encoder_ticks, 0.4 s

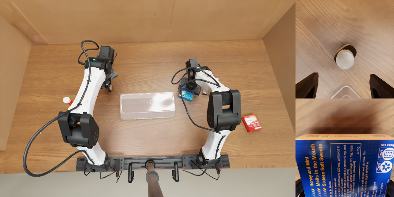R joints 5 121 82 -49 3 28, 401 -225 19, 7 -4 -100, -40 -92 1, 77. L joints -8 110 96 -65 -16 -52, 416 238 155, 22 24 -94, 71 -70 -1, 61. Camera 52 27 912, 32 -1 -95, -3 -100 0
2106,3427,2986,1492,2077,2368,77,1960,3300,3146,1306,1871,1452,61

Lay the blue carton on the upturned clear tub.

2115,3396,3014,1458,2075,2366,73,1976,3307,3120,1330,1873,1458,58
